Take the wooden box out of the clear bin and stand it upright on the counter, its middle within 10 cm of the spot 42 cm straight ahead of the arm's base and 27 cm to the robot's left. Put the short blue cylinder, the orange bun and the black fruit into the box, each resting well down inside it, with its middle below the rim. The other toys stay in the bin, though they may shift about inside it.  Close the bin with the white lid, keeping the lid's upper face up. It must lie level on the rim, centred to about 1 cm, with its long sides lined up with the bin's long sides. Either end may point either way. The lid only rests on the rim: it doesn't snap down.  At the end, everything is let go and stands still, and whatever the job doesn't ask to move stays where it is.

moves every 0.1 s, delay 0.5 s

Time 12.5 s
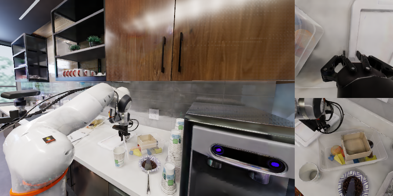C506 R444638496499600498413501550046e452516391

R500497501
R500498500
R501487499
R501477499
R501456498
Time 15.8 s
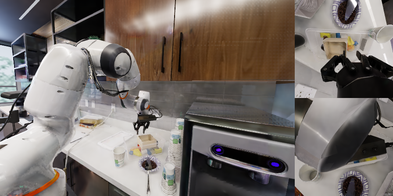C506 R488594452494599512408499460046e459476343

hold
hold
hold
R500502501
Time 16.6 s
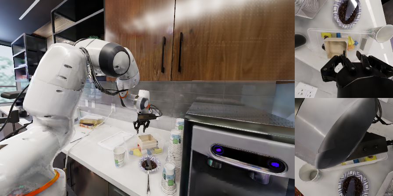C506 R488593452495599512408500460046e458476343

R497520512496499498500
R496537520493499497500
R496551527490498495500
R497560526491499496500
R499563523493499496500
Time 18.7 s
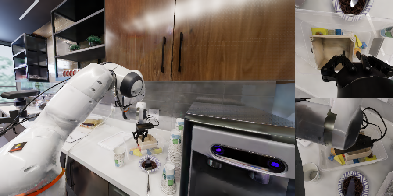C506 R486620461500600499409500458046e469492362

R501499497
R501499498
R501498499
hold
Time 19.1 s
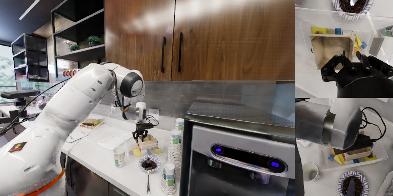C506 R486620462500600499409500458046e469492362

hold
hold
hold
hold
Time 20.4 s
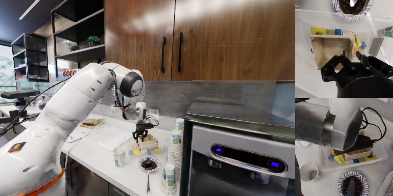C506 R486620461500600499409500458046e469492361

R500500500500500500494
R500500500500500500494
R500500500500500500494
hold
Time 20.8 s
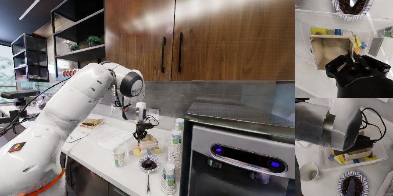C506 R486620461500600499409500458009e469492361

hold
hold
hold
R500488500
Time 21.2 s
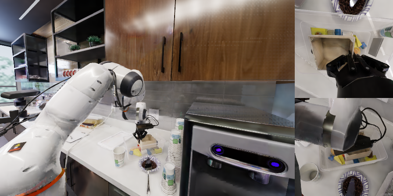C506 R486620461500600499409500458006e469492361

R500476500
R500454500
R498436499
R491430496499502502494
R486430494498503502494
R467450491498509502494
R449469488499513502494
R428487485499521502494
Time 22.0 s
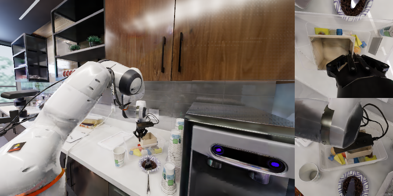C506 R487614462502600500409502458006e467489360

R414496483499526502494
R407499484500529501494
R405497485501530501494
R406495485501531500494
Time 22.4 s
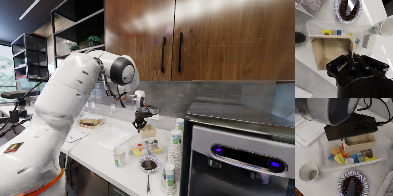C506 R483595462502600500407502463006e459481354

R408494486501531500494
R409494487501531500494
R409494488502531500494
R413496490502530501494
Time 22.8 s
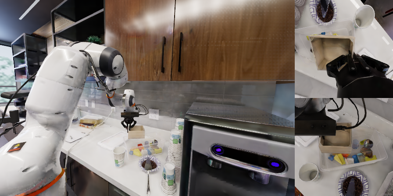C506 R458595457500600498401500486006e448474352

R417497491502528501494
R434510494501523502494
R449522497501518502494
R470542501501511502494
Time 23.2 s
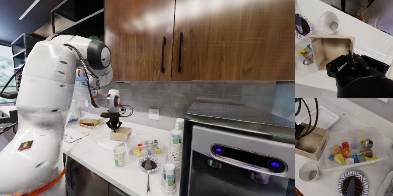C506 R434596453501600498401501513006e436470350

R484561506501506502494
R490574508500503504494
R491581509499501506494
R489572510498501506494
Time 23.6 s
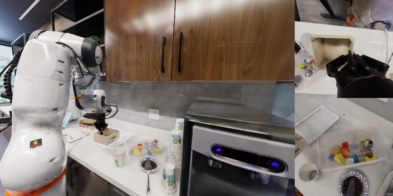C506 R407597448502600498409502542006e428469350

R489559511498501505494
R489541514499501503494
R490528516
R491516515
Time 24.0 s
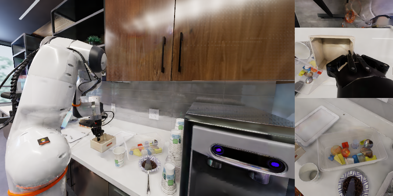C506 R404611446504600501412503548006e431473357

R492509514
R493505512
R494504512
R495504511
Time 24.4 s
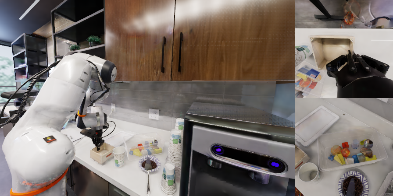C506 R404628445500600498412501548006e437481369

R495504511
R495505509
R495505506
R497505503
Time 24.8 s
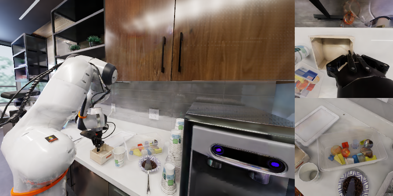C506 R403630446500600498412500548006e437483371

R499503501
hold
R502499499
R502498498
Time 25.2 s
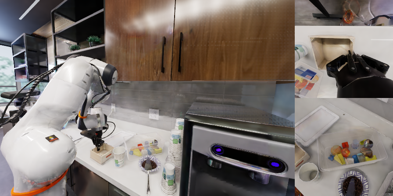C506 R402630448500600500412500548006e437484372

R502498498
R502498498
R501498498
R502498498
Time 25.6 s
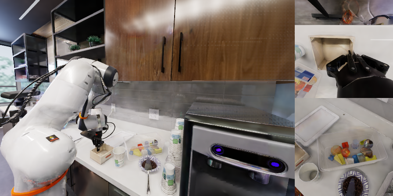C506 R401632449499600499413499549006e437485374

R502498498
R502498498
R501498498500500499540
R501498498500500499540
R501498499500500499540
R501498499500500499532
R501498499500500500519
R500498499500500500507
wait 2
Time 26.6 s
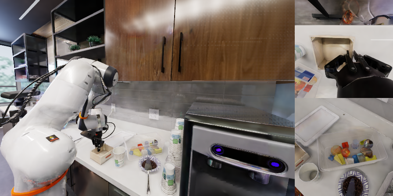C506 R401632449499600499413500549025e437485374

R499500498
R499500498
R499500498
hold
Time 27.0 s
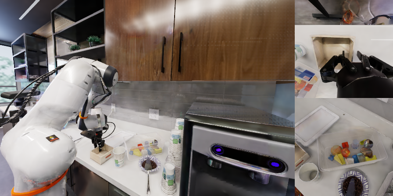C506 R402631449500600499413500549051e437485373

hold
R499488500
R499477500
R500456500
R503439499
R516434498499502500500
R528436498499503500500
R549454498498507501500
R564470500497510503500
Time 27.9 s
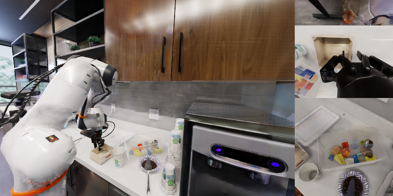C506 R401628449500600499413500549051e437483371

R577487502495512505500
R583497505495514507500
R585501509495515508500
R584502513495515509500
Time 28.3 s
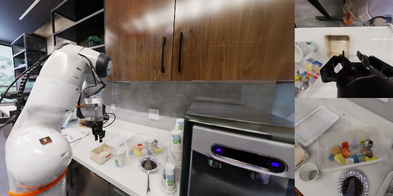C506 R405610450500600498414501551051e434475360

R581502516495515510500
R580504519495515511500
R573512520496514511500
R568519520497513511500
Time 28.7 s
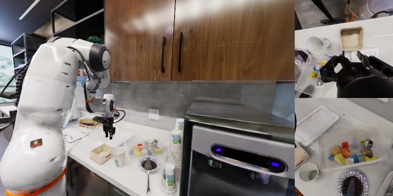C506 R428604448499600493421503561051e436472353

R550534517498510510500
R534546514498508509500
R516548511499505508500
R506545510500503506500
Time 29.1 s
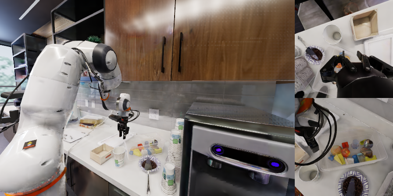C506 R455603448494599489431504572051e444474354

R503532512501501504500
R503521513
R505513514
R506509514
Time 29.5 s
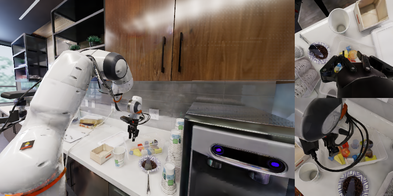C506 R471609448487598486439503579051e453479358

R507509513
R507510512
R506510510
R504510508
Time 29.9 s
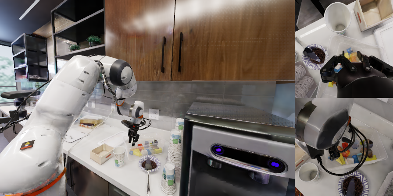C506 R470616448482597485440502580051e457484361

R502507505
R502503502
hold
R501497499
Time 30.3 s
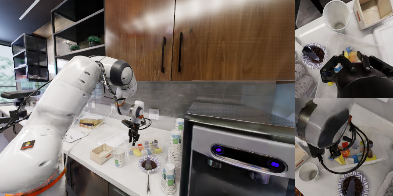C506 R471617450483597486441501580051e458484362

R500496498
R499497497
R499497497
R499497497
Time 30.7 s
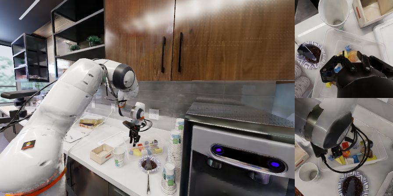C506 R472620452482597487441500580051e460487364

R499497497
R500497497
R499497497
R499498497
R499499496
R499500496
R499500497
R499500498
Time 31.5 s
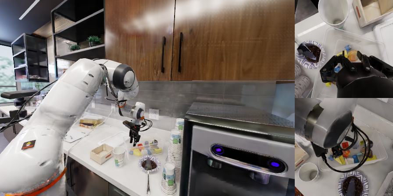C506 R472619452482598487440500580051e460487364

hold
hold
hold
hold
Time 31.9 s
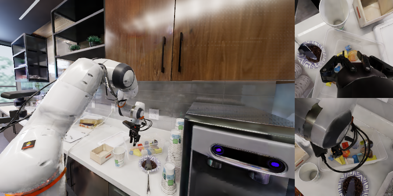C506 R472619451482598487440500580051e459486363

R499511499
R498523499
R495540497
R494554498
R492555501
R492550503
R495535506
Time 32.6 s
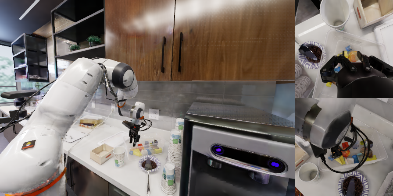C506 R471619450482597486440500580051e459486364

R498521507
R501511508
R502506509
R502506509
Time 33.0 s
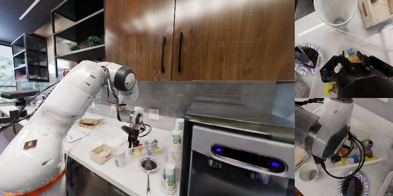C506 R470630448483597486439501579051e461489366

R502506509
R502506508
R501506506
R500506504
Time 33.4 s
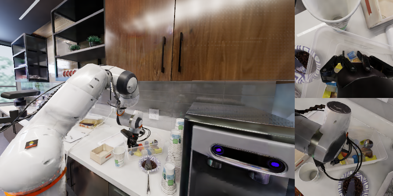C506 R468635447482597486439500579051e462492368

R500505502
R500502501
hold
R500498499
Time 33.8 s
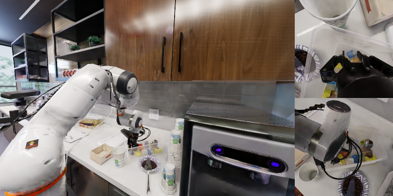C506 R469636448483598487440500580051e462493369

R500498499
R500498498
R500498498
R500498498
